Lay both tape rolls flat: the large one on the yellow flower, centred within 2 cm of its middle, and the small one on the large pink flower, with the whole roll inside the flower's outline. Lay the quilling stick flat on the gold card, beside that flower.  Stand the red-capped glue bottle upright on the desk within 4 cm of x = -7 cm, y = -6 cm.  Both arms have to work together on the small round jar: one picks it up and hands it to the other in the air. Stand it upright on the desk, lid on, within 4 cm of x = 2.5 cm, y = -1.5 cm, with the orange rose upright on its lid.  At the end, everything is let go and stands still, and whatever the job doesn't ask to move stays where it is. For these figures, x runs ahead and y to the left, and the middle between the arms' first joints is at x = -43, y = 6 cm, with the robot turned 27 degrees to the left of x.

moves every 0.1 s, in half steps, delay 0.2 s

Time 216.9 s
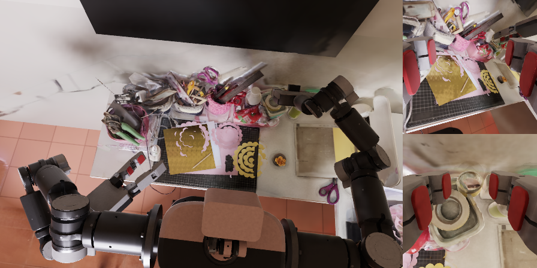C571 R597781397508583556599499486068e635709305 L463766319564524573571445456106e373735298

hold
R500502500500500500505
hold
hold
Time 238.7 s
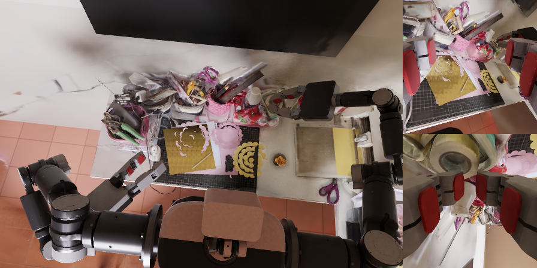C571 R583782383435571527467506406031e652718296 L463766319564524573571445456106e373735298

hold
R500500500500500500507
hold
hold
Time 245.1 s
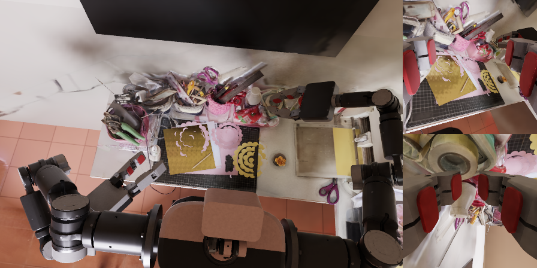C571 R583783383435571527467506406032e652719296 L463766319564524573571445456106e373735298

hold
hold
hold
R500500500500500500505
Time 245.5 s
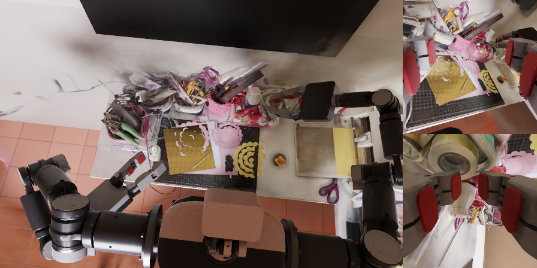C571 R583783383435571527467506406023e652719296 L463766319564524573571445456106e373735298

hold
hold
R498500499500500500505
R500504500
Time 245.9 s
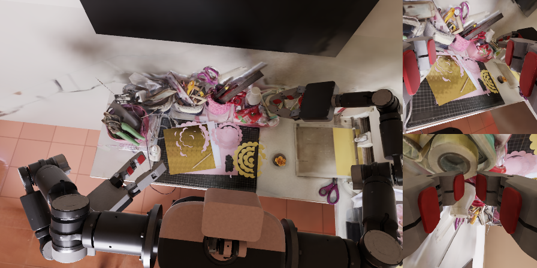C571 R583783383435571527467506406031e652719296 L463766319564524573571445456106e373735298

R501506503
R501506503
R499504502
hold
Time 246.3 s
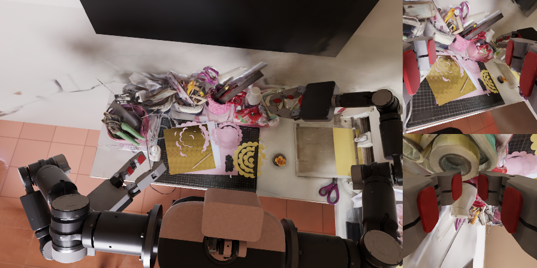C571 R583784383435571528467506406031e652719296 L463766319564524573571445456106e373735298

R500502500500500500505
R500504500
R500504500
R500506500500500500505
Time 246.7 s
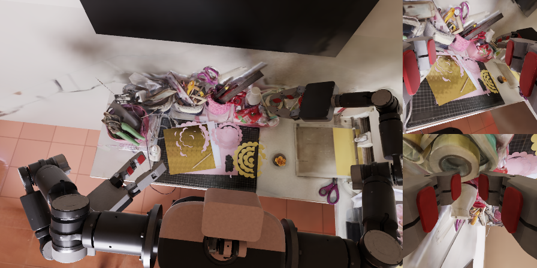C571 R583784384435571528467506406023e652719296 L463766319564524573571445456106e373735298

R500506500
R500506500
R499504502500500500505
R500504500
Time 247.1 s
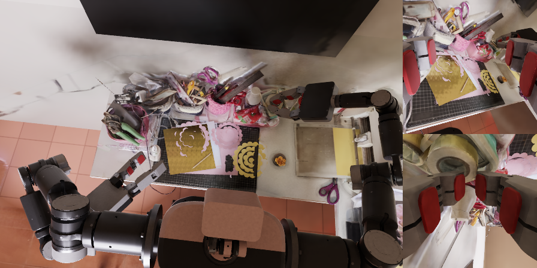C571 R583785384435571528467506406031e652720296 L463766319564524573571445456106e373735298

R498504499
R500504500500498500506
hold
hold
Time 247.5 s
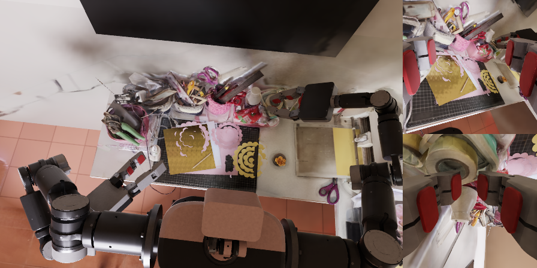C571 R583786384434570528467506406028e652720296 L463766319564524573571445456106e373735298

R498500499500500500505
hold
hold
hold
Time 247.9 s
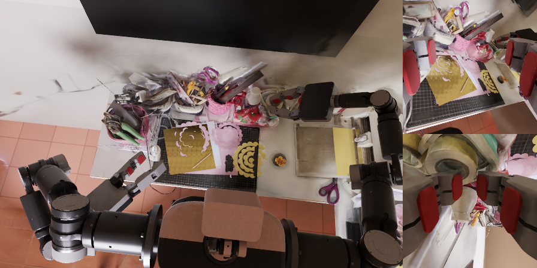C571 R583786384434570528467506406029e651720296 L463766319564524573571445456106e373735298

hold
hold
hold
hold
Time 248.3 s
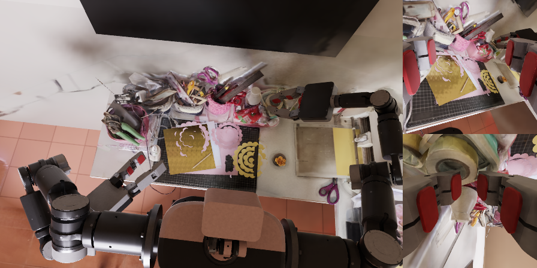C571 R583786384434570528467506406029e651720296 L463766319564524573571445456106e373735298

hold
hold
hold
hold
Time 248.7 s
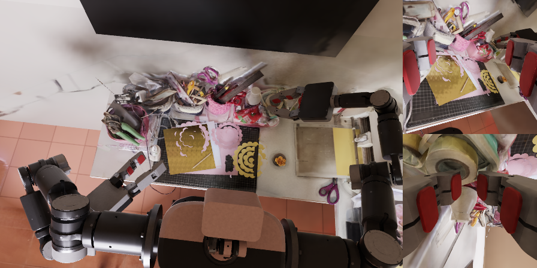C571 R583786384434570528467506406027e651720296 L463766319564524573571445456106e373735298

hold
hold
hold
hold
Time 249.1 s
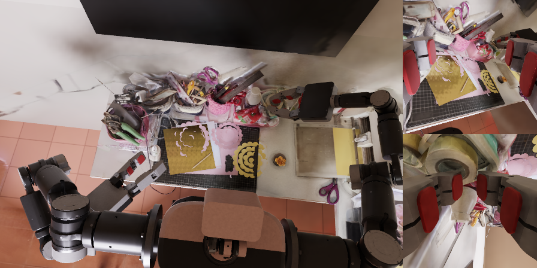C571 R583786384434570528467506406030e651720296 L463766319564524573571445456106e373735298

hold
hold
hold
hold
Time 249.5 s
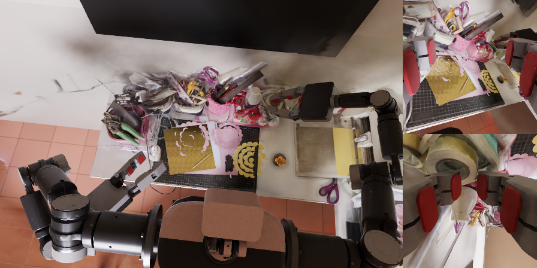C571 R583786384434570528467506406029e651720296 L463766319564524573571445456106e373735298

hold
hold
hold
hold
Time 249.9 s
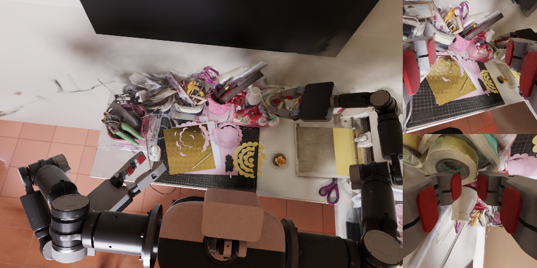C571 R583786384434570528467506406027e651720296 L463766319564524573571445456106e373735298

hold
hold
hold
hold
